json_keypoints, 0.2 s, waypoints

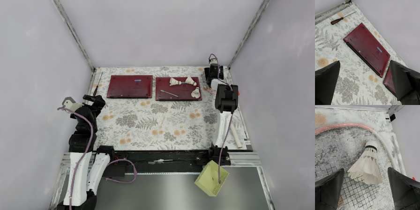R 617 -425 55, 79 -41 -45, -22 -89 41, 74. L 220 344 314, 90 38 -22, 43 -66 61, 87. Camera -185 6 982, 50 2 -86, 0 -100 -2
{"right": {"points": [521.4, -376.7, 109.4, 627.2, -383.5, 35.9, 606.3, -467.2, 74.2]}, "left": {"points": [111.7, 299.2, 340.6, 242.6, 308.8, 346.8, 196.7, 379.8, 281.2]}}

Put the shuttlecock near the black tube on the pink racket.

{"right": {"points": [514.7, -370.8, 127.9, 620.5, -376.9, 54.2, 599.8, -461.4, 92.9]}, "left": {"points": [111.7, 299.2, 340.6, 242.6, 308.9, 346.9, 196.8, 379.8, 281.3]}}
